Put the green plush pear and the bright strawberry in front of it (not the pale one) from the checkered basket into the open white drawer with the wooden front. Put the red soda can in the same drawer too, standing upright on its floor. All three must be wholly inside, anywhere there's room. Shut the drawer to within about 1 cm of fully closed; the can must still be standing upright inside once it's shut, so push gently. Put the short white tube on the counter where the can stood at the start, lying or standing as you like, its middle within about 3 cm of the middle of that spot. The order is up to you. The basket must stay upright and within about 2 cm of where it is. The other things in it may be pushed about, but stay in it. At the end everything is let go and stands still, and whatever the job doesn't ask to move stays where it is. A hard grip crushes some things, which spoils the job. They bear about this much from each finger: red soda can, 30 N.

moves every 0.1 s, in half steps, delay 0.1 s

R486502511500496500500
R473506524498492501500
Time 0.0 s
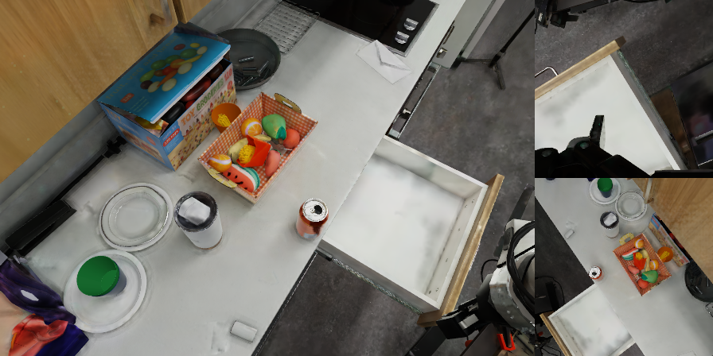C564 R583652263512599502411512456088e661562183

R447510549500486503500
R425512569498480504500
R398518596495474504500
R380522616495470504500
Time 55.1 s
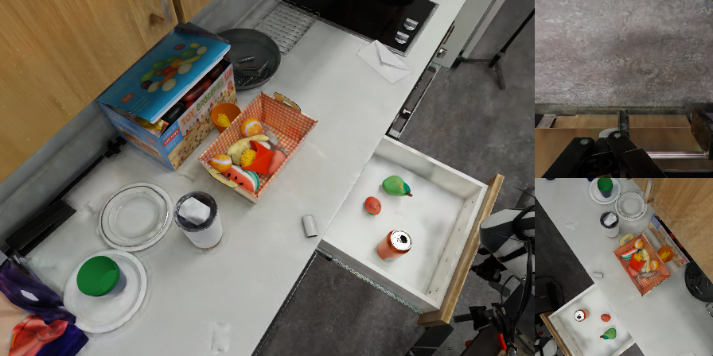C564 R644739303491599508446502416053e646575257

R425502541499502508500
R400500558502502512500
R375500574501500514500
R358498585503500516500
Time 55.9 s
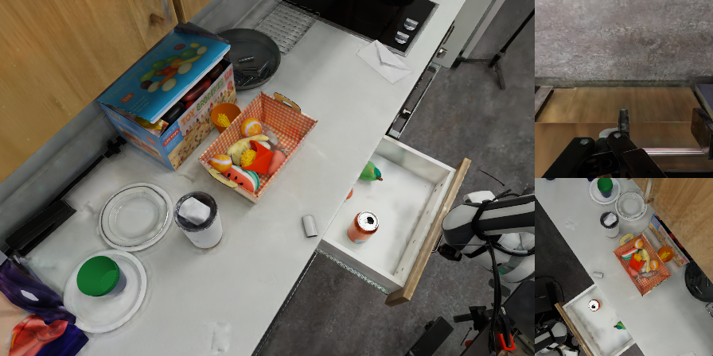C564 R622740318487599511445502416053e634580260

R359500587503500516500
R361500585501500514500
R362500587501500514500
R360500588503500513500
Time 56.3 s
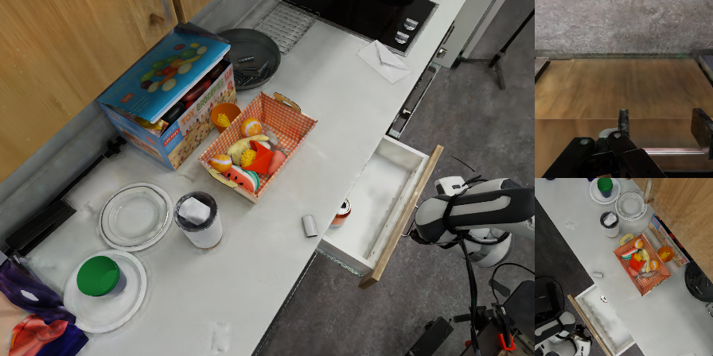C564 R605740329483598514445502416053e627584262

R362498587503500513500
R363498586503500513500
R377498577502500512500
R391498569502500512500
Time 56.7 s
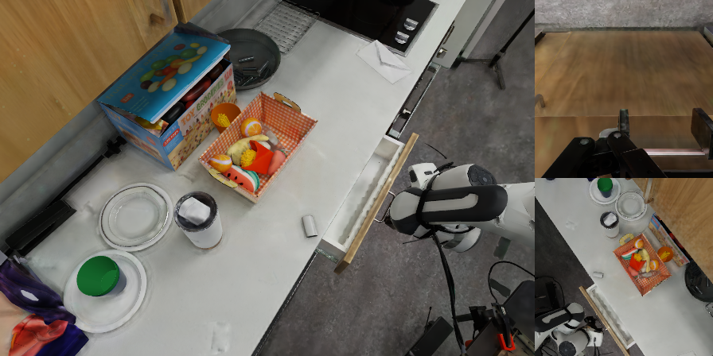C564 R588740340480597516445503416053e620589264

R414498552500500510500
R432498540499500508500
R447498530498500507500
R458496524497500505500
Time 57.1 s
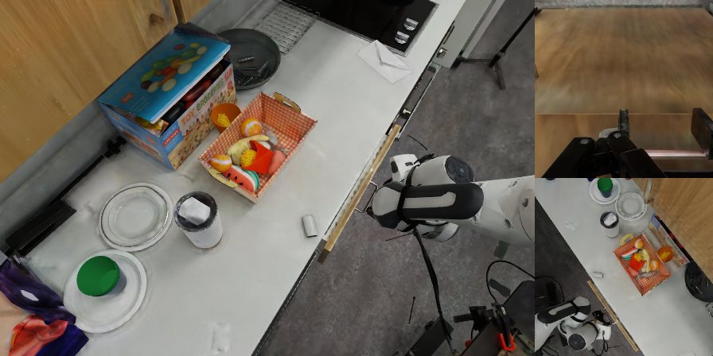C564 R579741347477596518445503416053e616594266

R459494523497500505500
R458492521497500505500
R455490521497500505500
R454490522497500505500
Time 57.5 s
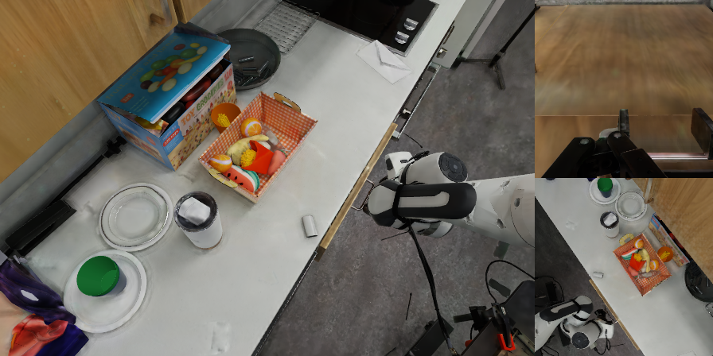C564 R576741349477596518445503416053e614596266

R452490524497500505500
R452490524497500505500
R452490524498500507500
R452490524498500507500
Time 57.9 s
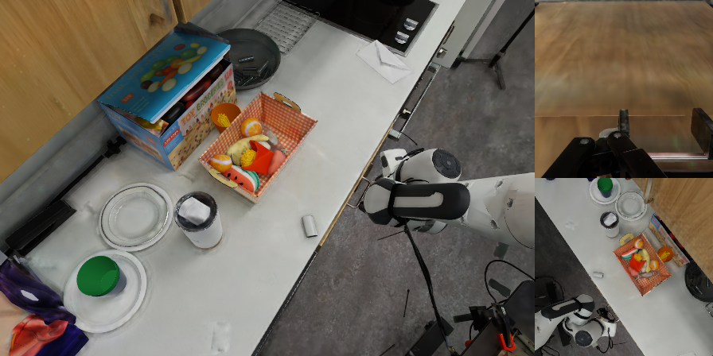C564 R573741351477596517445502416053e612597266

R458490519498500507500
R464490516
R470490511
R474490509
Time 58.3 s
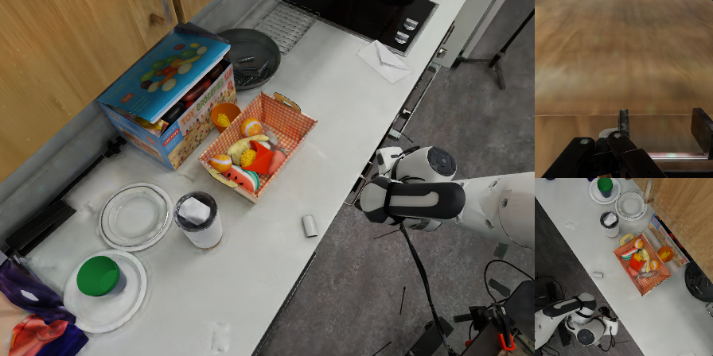C564 R571741353476596518445502416053e611599267

R475490507
R475490507
R478490508
R479490506
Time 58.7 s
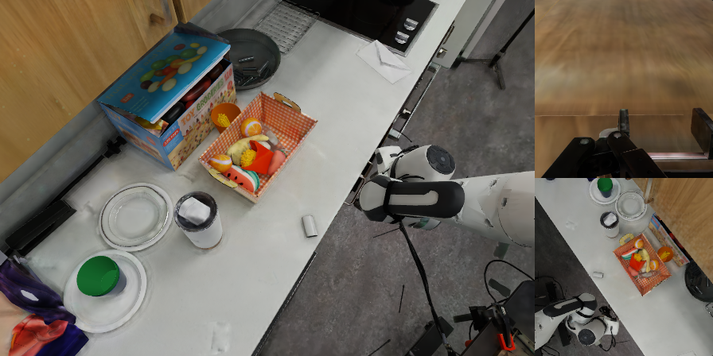C564 R570741353476596517445501416053e611599267

R485492504
R490494503
R490494503
R502488496
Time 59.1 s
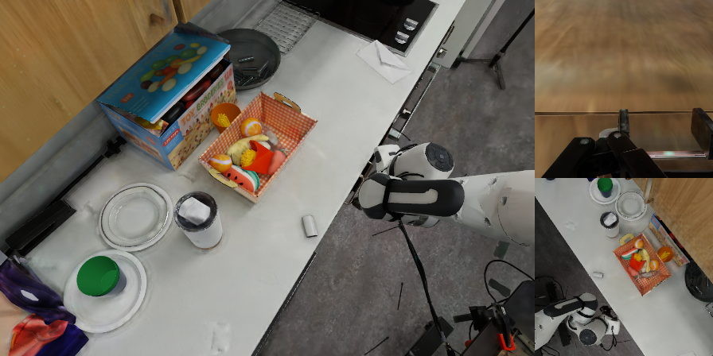C564 R569741353475596516446500416053e612599267

R511484488
R531474478
R549464465
R566458454
R580454443
R580462437
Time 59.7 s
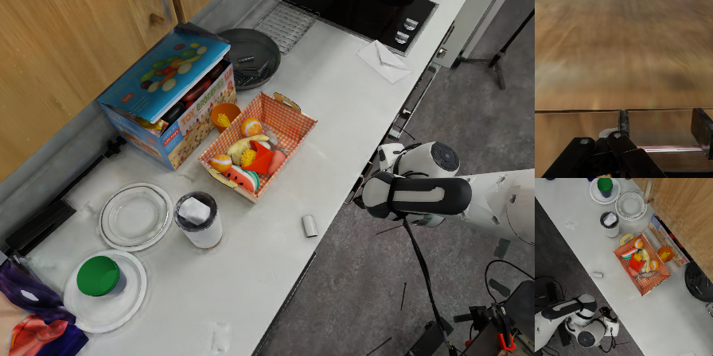C564 R571738353474595517445500417053e614596266

R573468438
R557478446
R542486453
R532492461
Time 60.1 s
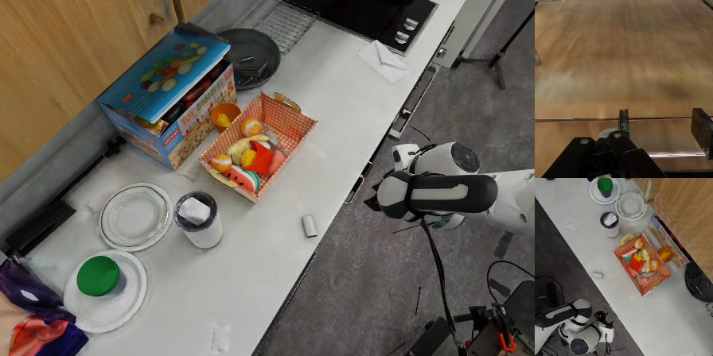C564 R577734350474595517445500417053e618591265

R529496466
R530496468
R529496469
R529498469
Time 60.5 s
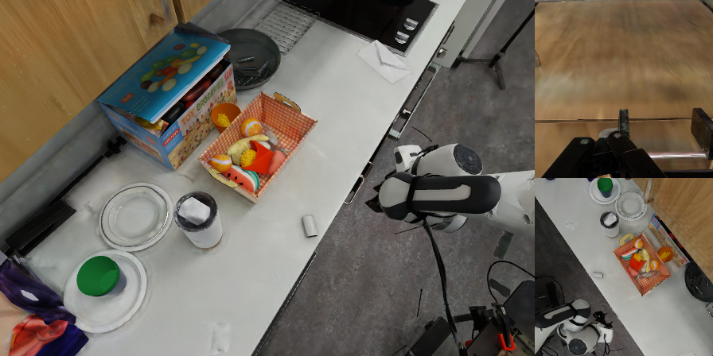C564 R578734349474595517445500417053e619590264

R521498472
R514502479
R506502488
R499504496
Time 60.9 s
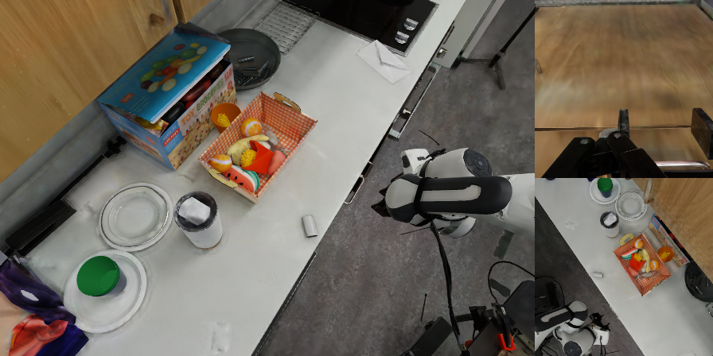C564 R581733345474595517445500416053e621588263

R498504501
R498504504
R498504504
R498504504
R498504504
R498504504
R498504504
R498504504
R498504504
R498504504
R498504504
R498504504
R498504504
R498504504
R498502504
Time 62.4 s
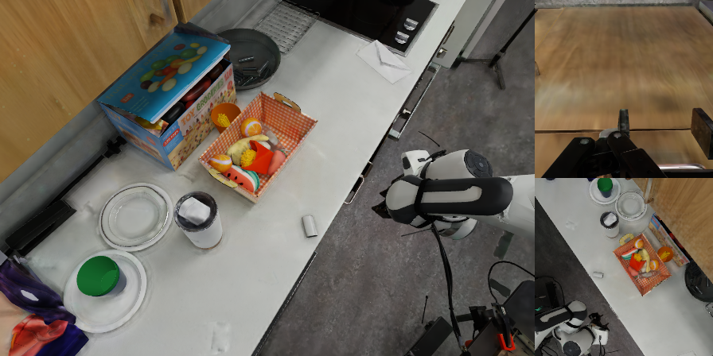C564 R581733344474595517445500416053e621587263

R498502504
hold
hold
hold
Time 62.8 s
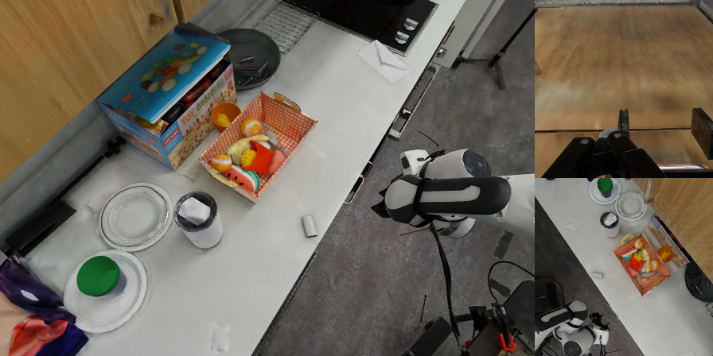C564 R581733345474595517445500416053e621588263

hold
hold
hold
hold
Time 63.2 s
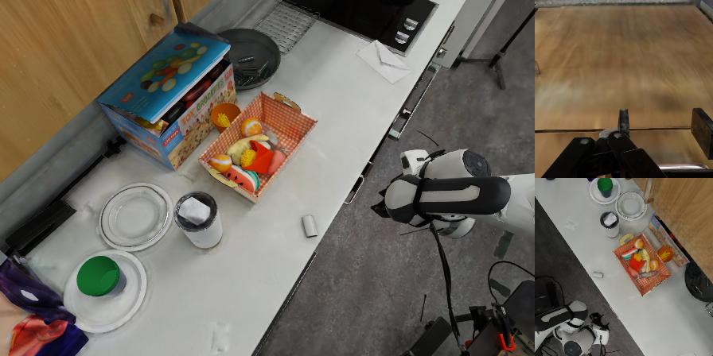C564 R581733345474595517445500416053e621588263

hold
hold
hold
hold
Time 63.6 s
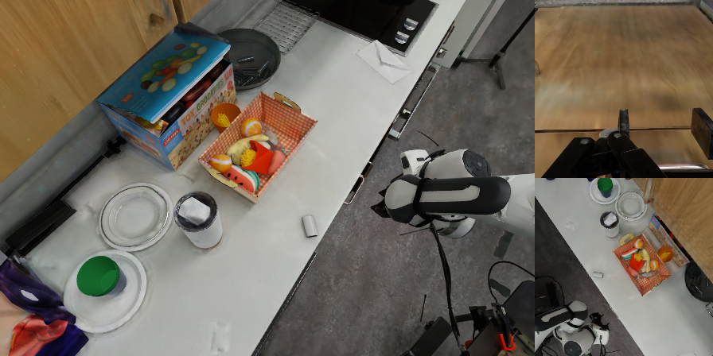C564 R581733345474595517445500416053e621588263

hold
hold
hold
hold
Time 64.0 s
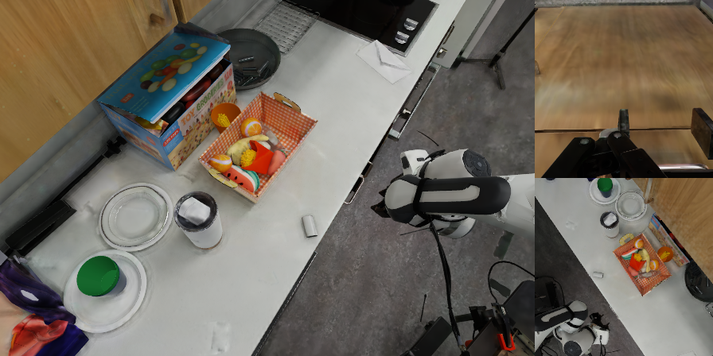C564 R581733345474595517445500416053e621588263

done
